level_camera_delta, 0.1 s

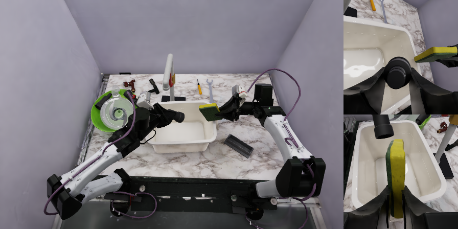R 182 705 451, -98 14 15, 15 -1 99, 13. L -29 691 438, 52 25 82, 68 -70 -21, 36. Camera 974, -2 85 53, 100 3 0

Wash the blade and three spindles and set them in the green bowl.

R544478489507515495487 L487488508509492484464
